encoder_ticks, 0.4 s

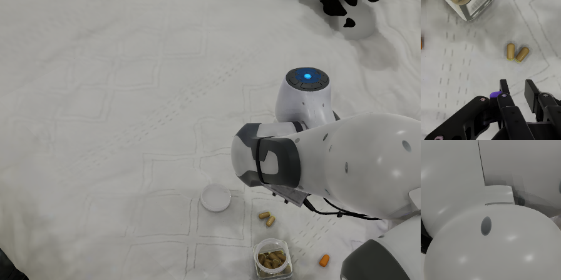R joints -4 47 -18 -97 20 140 41, 630 -225 93, 0 0 -100, 96 29 0, 24. Camera 268 243 1011, 49 -37 -79, -61 -80 0
2008,2580,1843,946,2279,3641,2510,24

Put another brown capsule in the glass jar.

1996,2630,1855,977,2289,3659,2505,25
